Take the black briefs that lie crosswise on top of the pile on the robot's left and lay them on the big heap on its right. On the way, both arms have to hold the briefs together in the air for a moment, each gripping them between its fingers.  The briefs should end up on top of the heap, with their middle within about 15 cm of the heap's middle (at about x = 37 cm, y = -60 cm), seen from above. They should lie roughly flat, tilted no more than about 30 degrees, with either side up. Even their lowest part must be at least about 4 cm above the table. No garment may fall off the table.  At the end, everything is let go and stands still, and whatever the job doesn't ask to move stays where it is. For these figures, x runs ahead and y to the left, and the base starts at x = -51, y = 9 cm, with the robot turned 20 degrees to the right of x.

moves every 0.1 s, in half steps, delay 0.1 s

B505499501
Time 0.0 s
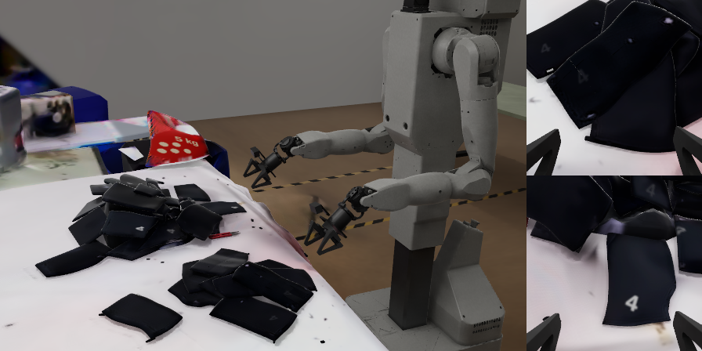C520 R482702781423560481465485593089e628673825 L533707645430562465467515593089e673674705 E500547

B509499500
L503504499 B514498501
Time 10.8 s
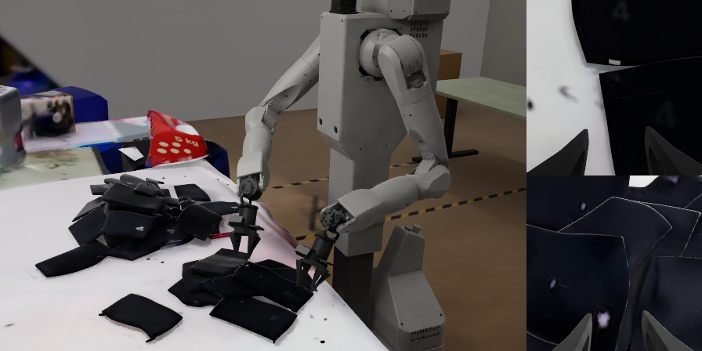C520 R480716647487582444406508533039e499645783 L526724613459581459425494565044e636670699 E500547

R499498497 L505502498
R499498497
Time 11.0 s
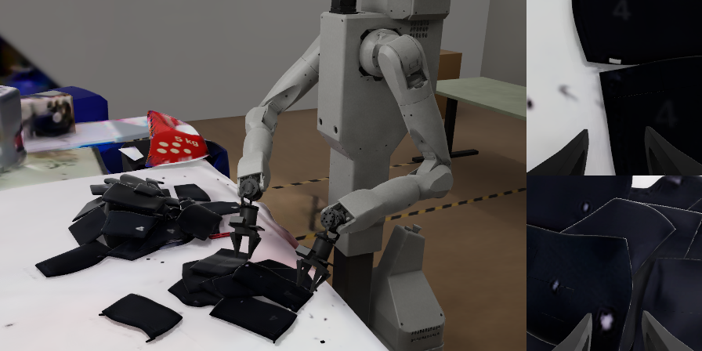C520 R480716647487582444406508533039e500645782 L526724613459581459425495566044e637669697 E500547

hold
hold
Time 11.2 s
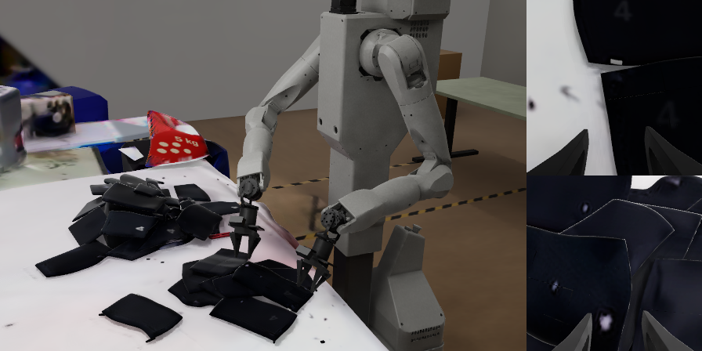C520 R480716647487582444406508533039e500645782 L526724613459581459425495566044e637669697 E500547

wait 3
R497504497 L499504497500496500500
R496508494500498500500 L498510495
R496508494 L498510495e502498484
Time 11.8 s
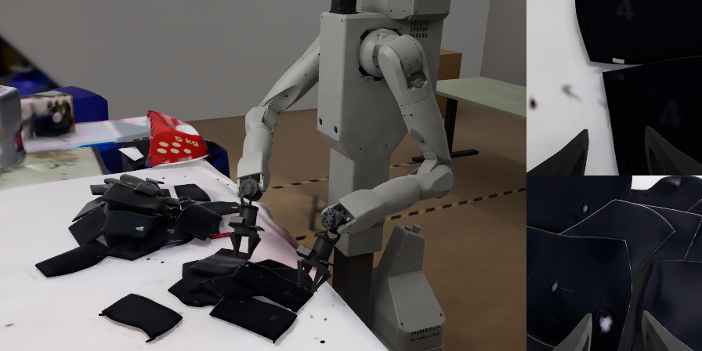C520 R479716646487582443406508532039e500645782 L527725613459582459424495565044e637669697 E500547

R494508492500498500494 L495508496500498500496e504498476
R495508490500498500494 L494508494500498500500
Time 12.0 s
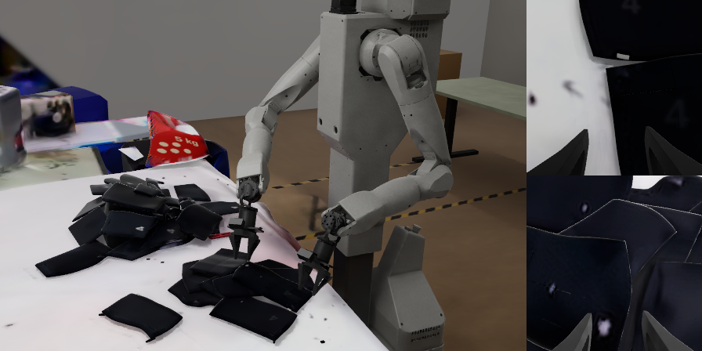C520 R479717646488582443405508532038e499645781 L527726613460582459423495564044e637669697 E500547

R494508492e489486488 L498508489
R496506492499498502500e489486488 L496510492500496500500
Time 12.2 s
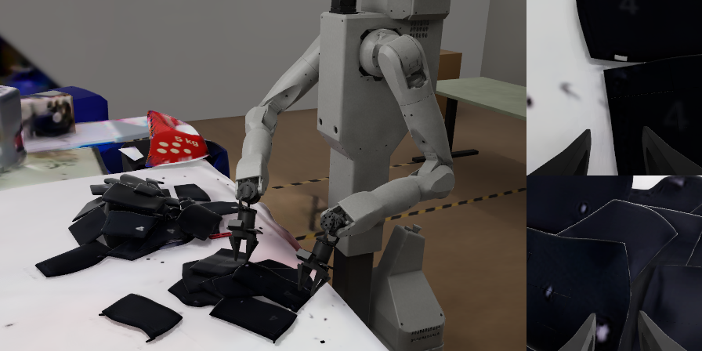C520 R479718645488582443405508531033e499644779 L527727612461582458423495564040e637669695 E500547

R493506491499496502500 L492506493e502498475
R489502490 L494506494e506496470
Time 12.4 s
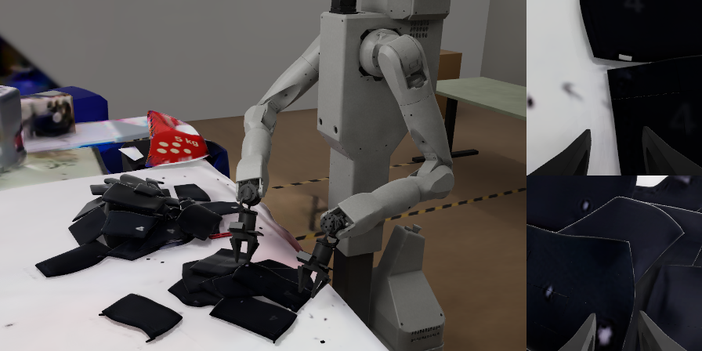C520 R479719644489582443405507530033e498643778 L527728612461582458422495562040e637669694 E500547

R493506491 L496508494500500500500
R496510492500498500500 L499506485498496499500
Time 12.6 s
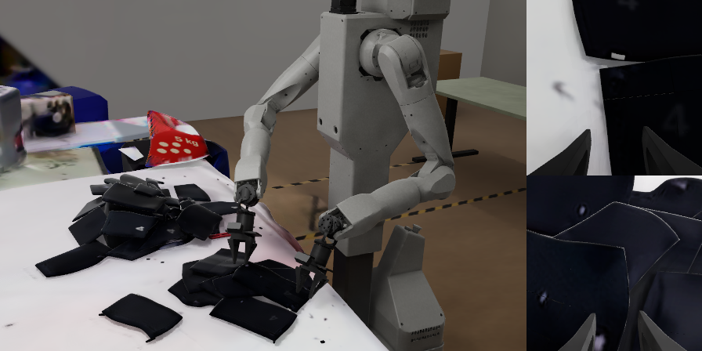C520 R477719643488581443405507529033e498642777 L525729612461582458422494562040e637669692 E500547

R500510494 L498508493
R498510495500498500495 L495508496e504496478
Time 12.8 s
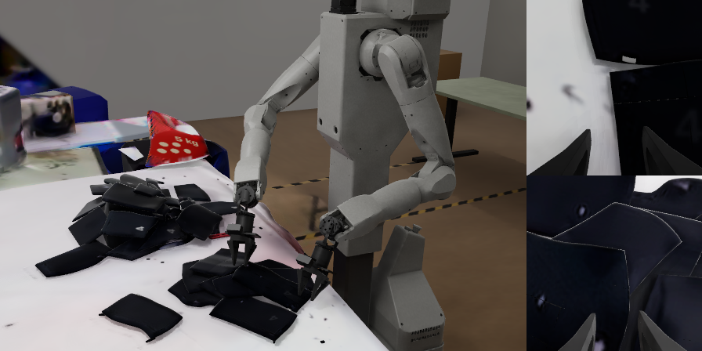C520 R477721643489581443404507529033e498642776 L526730610462582457421496561040e638669692 E500547

R496510492500498500495 L493510495499496502500e505496474
R496510494 L495510496
